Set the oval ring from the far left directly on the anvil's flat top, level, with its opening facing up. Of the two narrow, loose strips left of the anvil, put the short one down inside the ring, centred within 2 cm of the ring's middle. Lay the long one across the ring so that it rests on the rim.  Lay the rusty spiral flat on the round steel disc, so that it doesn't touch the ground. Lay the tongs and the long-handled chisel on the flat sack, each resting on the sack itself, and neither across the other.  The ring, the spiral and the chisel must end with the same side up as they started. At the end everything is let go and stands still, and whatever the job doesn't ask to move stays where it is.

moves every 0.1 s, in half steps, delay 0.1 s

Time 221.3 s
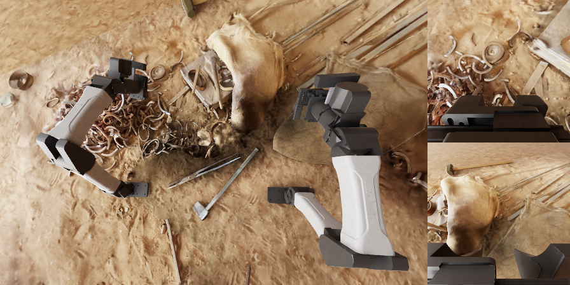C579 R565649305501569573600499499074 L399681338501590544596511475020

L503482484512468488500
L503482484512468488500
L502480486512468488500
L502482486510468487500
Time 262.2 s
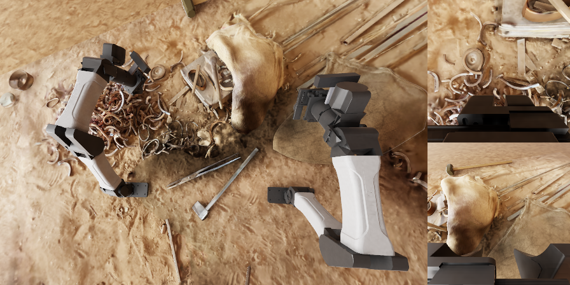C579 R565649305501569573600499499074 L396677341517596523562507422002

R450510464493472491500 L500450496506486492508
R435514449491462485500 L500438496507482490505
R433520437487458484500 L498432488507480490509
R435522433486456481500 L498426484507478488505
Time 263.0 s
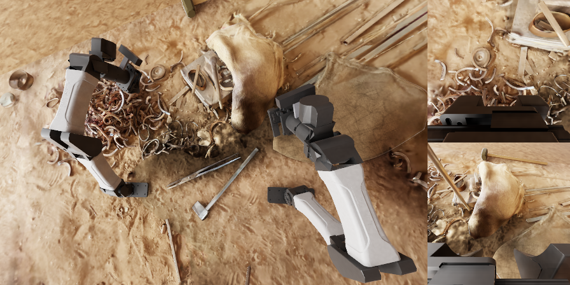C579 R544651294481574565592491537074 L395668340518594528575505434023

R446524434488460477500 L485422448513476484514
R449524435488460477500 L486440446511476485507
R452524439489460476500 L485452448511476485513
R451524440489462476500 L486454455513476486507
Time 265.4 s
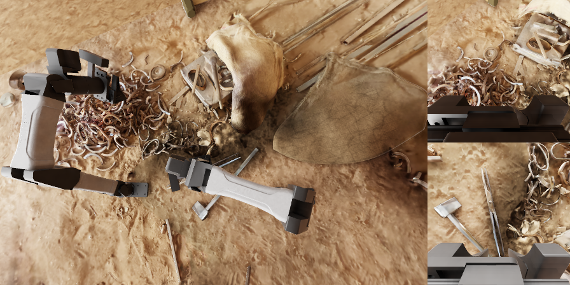C579 R475672252480598502477493597048 L389650325522588543590500456050

R477534473489472489500
R485532479491480492500
R489532485492484494500
R488532486493488495500
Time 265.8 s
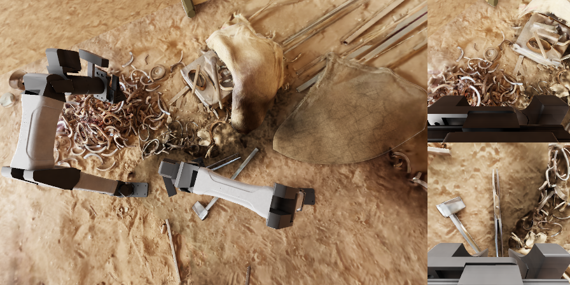C579 R471677249484599496465498594048 L389650325522588543590500456050

R488534486494490498500
R488534486494492498500
R488534486496492500500
R492534488496492498500
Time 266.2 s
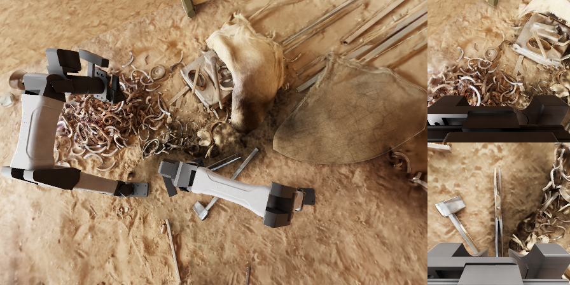C579 R470679249485599495463499593048 L389650325522588543590500456050

R494538489496492498500
R492538488496494498500
R491538490496494498500
R491530490496494498500
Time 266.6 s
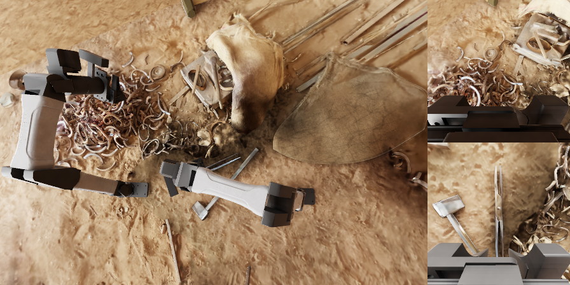C579 R471681249486599495463499593048 L389650325522588543590500456050

R491526490496494498500
R491524490496494498500
R494524489496494498500
R494524489496494498500
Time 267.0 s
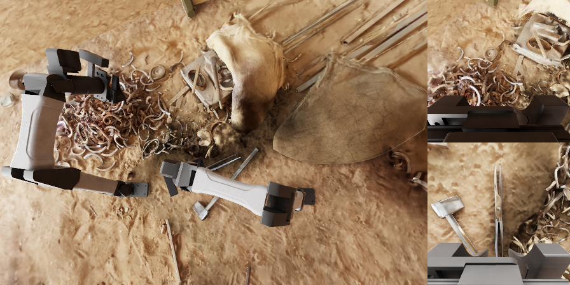C579 R470682249486599495463499593048 L389650325522588543590500456050

R496522490496494498500
R497514492
R497504497
hold
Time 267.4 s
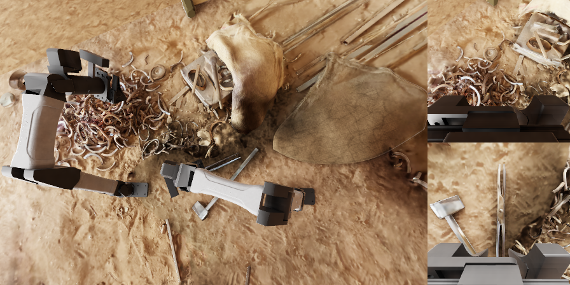C579 R470685247487599493460501592048 L389651325521588543590500456050

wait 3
R486508496
R473516493500502500500
R456526490500504500500
R444526489500506504500
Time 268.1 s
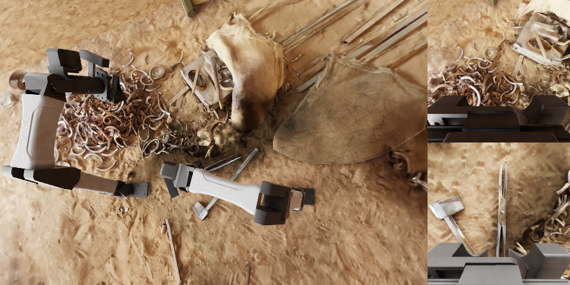C579 R468688246489599492459502591048 L389651325521588543590500456050

R447520493501508507500
R456516497501510507500
R468510499501510507500
R475508502501508507500
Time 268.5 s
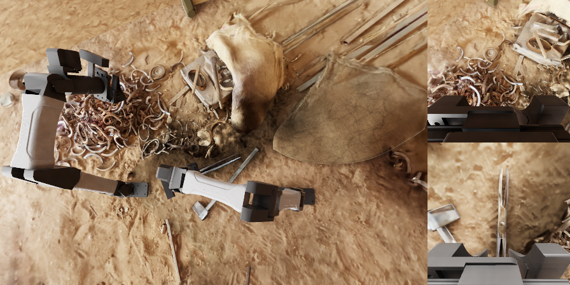C579 R464693245489599492459503591048 L389651325522588543590500456050

R481506503501508507500
R484508502502506505500
R491514501501506503500
R496520500500506500500
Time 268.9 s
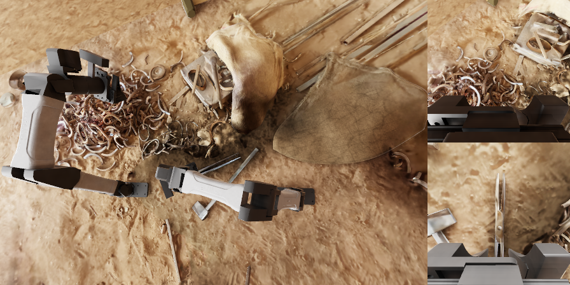C579 R461695245486599493459501591048 L389651325521588543590500456050

R500524500501506498500
R503526499499506497500
R503524499501506498500
R500522500500506500500
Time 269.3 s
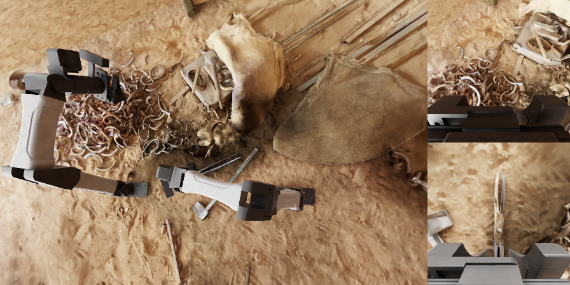C579 R460698245486599493459501591048 L389651325521588543590500456050

R500516500500506500500
R500512500500506500500
R500508500501506498500
R500506500501506498500
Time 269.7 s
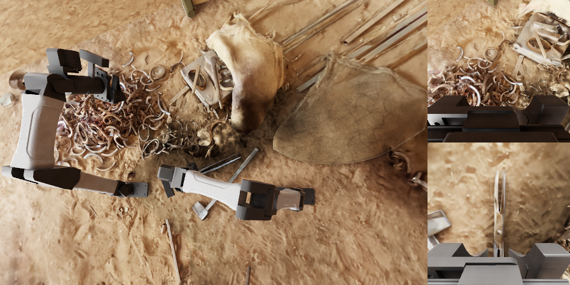C579 R460699245485599493459501591048 L389651325521588543590500456050

R503506499499506497500
R503504499499506497500
R500502500501506498500
hold
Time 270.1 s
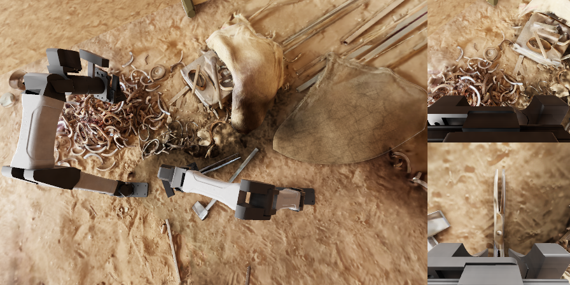C579 R460700245486599493460501592048 L389651325521588543590500456050

hold
R499496502
R499496502
R499496502
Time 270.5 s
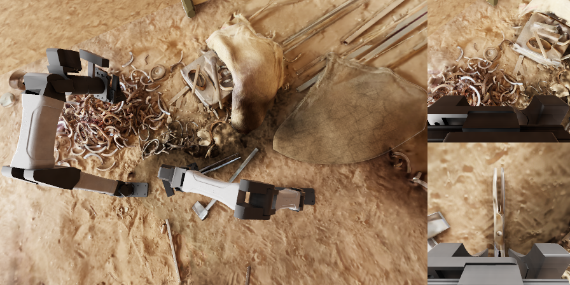C579 R461701244487599493462502593048 L389651325521588543590500456050

R498496504
R498496504
R498496504
R498496504
R499496502
R499496502
R499496502
R499496502
R499496502
R499496502
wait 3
R499498502500500500460
R499498502500500500460
R502498501500500500467
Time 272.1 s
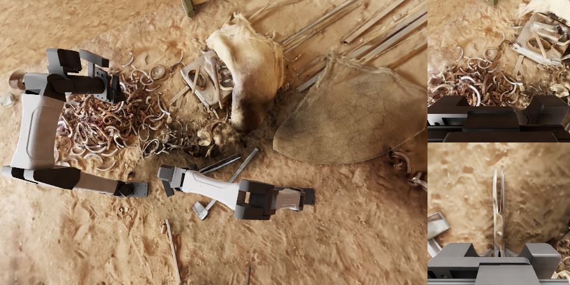C579 R460700245486599493462501593026 L389651325521588543590500456050

R503500499498500499481
R501500498497500501481
R501500498497500501481
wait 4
R501482498
R501462498
R501434498
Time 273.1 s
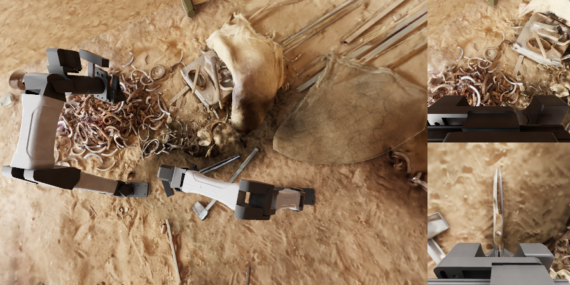C579 R460700245486599493462501593019 L389651325521588543590500456050

R499406497
R498388499
R506382502
R532390507499504502490
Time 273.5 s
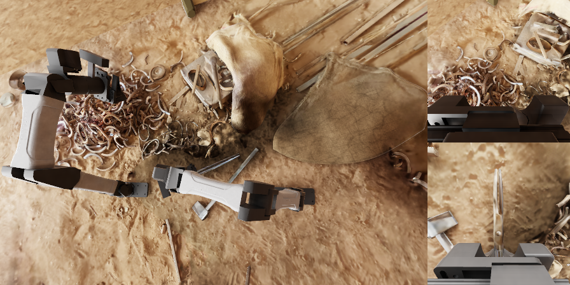C579 R460693245487599493462501593019 L389651325521588543590500456050

R556394511
R578404520499508502490
R590410529500512504490
R597424532501512507490
